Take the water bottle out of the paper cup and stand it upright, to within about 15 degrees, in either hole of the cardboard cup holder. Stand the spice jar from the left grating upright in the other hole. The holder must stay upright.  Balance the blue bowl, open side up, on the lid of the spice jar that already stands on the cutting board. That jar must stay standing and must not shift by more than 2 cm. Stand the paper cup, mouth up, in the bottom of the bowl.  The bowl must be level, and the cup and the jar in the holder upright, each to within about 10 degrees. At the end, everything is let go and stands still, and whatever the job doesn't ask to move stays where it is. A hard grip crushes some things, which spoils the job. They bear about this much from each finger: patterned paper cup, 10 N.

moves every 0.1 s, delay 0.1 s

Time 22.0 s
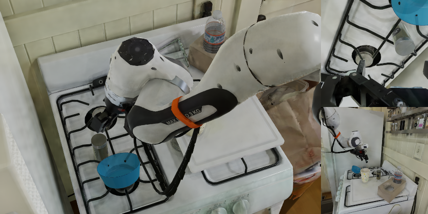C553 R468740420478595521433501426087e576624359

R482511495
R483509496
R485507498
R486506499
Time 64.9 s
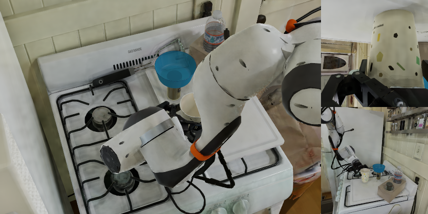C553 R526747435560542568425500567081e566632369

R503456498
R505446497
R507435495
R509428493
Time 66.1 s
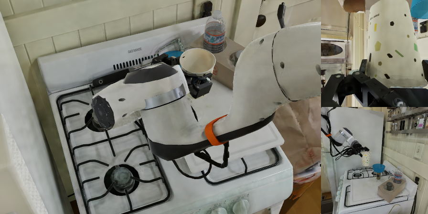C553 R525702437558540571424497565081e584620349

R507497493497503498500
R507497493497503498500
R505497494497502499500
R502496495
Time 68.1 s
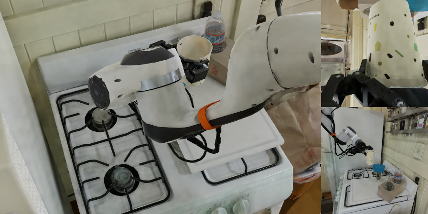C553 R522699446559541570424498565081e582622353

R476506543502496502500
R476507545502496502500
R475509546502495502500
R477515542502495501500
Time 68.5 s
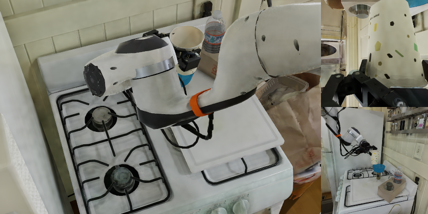C553 R518700456557541571423495564081e578624359

R480521538501496501500
R484532528501497501500
R487539520501497501500
R490532515502498501500
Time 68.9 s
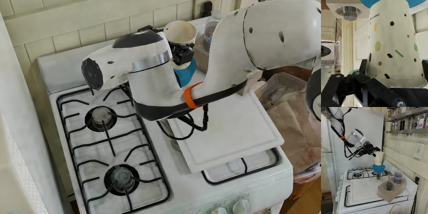C553 R514704464555541572422495562081e574626365

R491532512502498502500
R492529510502498502500
R493528509502498502500
R493523509503498502500
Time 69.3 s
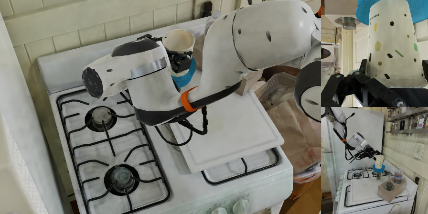C553 R514712464556541572422496562081e572629368

R493517509503497502500
R493511508503497502500
R494508508503497502500
R494507507503498502500
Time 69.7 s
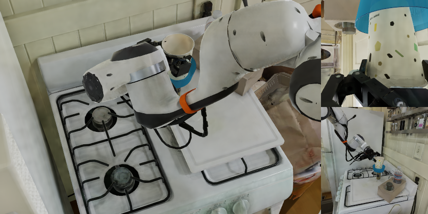C553 R514715465556541572422496562081e570630369

R494507507503498502500
R496507506502498502500
R497509504
R499511502
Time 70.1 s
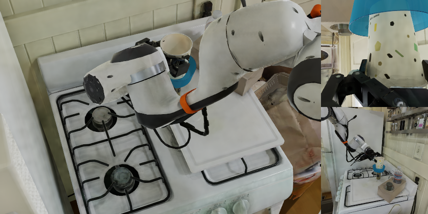C553 R512717466554540574421494561081e570630370

R500508500
R501508499499501500500
R501507499
R501506499
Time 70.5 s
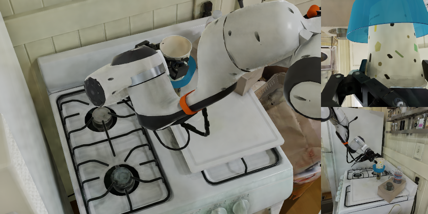C553 R512719467554541574421493561081e569631371

R501508498
R501509498
R501508498
R501505499
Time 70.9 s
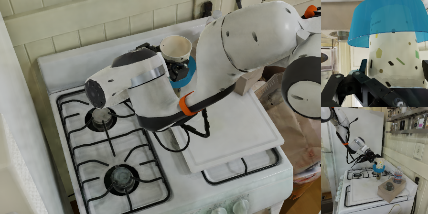C553 R512722467554541574421494561081e569632372

R501502499
hold
hold
R500499499500501500506
R500499499500501500506
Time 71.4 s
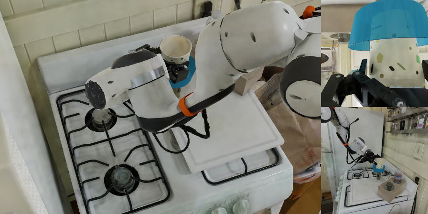C553 R512723467554541573421494561082e568632372

hold
hold
hold
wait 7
R501501499
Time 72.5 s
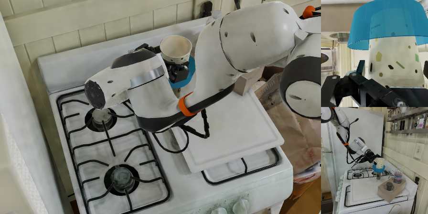C553 R512722467554541574421493562087e568632372

R501501499
hold
hold
hold
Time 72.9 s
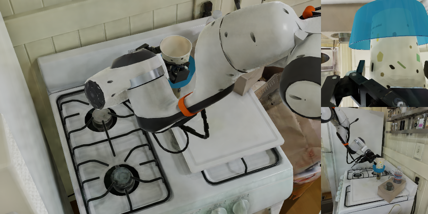C553 R512723466555541573422493562087e568632372

hold
R495501496500499500500
R490501493499498500500
R484500484499496500500
R480499477500494500500
R477491470500494500500
R478484466500495500500
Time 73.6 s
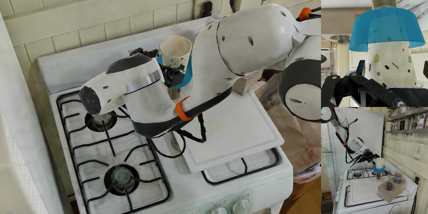C553 R509723463552541574420494560087e567632371

R478472462
R478462460
R485467471
R493477484
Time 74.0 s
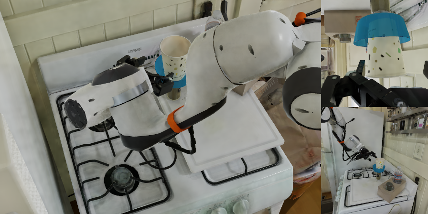C553 R501719453550541576418493557087e566631367

R501488495
R505495501
R505497502
R504497501
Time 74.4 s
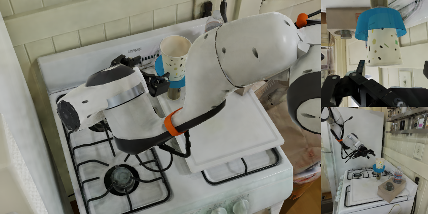C553 R498714448550541576418493557087e566630365

R503497500
R502497499
R501498498
R501500498
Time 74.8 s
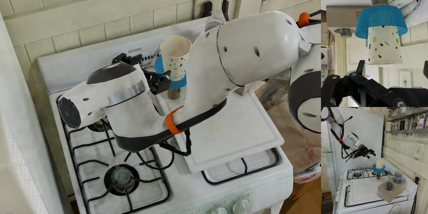C553 R499713449550541576418494557087e567630365

R501501498
R501502499
hold
hold
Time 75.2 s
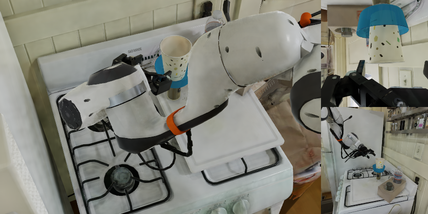C553 R499712448550541576418494557087e567630365

hold
R498501501
hold
hold
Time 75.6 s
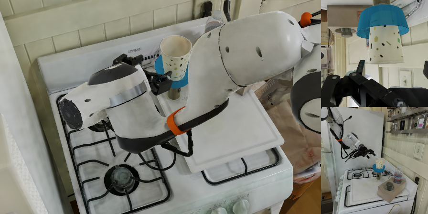C553 R499713448549541576418494556087e567630365

hold
hold
hold
hold
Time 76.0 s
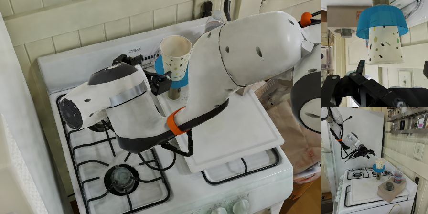C553 R499713448549542577418494556087e567630365

hold
hold
hold
hold
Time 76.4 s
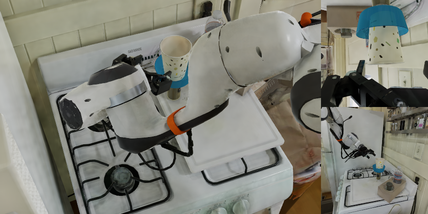C553 R499713448549542577418494556087e567630365

hold
hold
hold
hold
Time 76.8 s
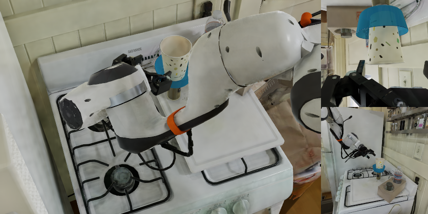C553 R499713448549542577418494556087e567630365

done
